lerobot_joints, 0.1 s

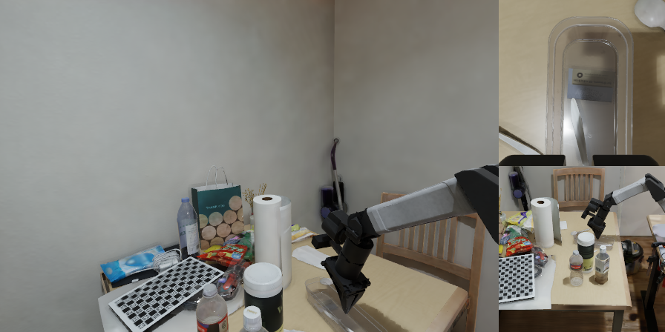R joints -9 128 96 -37 -1 7, 467 -69 64, 37 -5 -93, -27 -96 -6, 0. Camera 156 441 518, 80 -58 -14, -59 -80 -4
{"j1.pos": -9.3, "j2.pos": 127.6, "j3.pos": 96.4, "j4.pos": -37.0, "j5.pos": -0.7, "j6.pos": 7.1, "grip.pos": 0}

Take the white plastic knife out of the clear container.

{"j1.pos": -9.5, "j2.pos": 129.4, "j3.pos": 95.6, "j4.pos": -35.4, "j5.pos": -0.6, "j6.pos": 7.4, "grip.pos": 0}
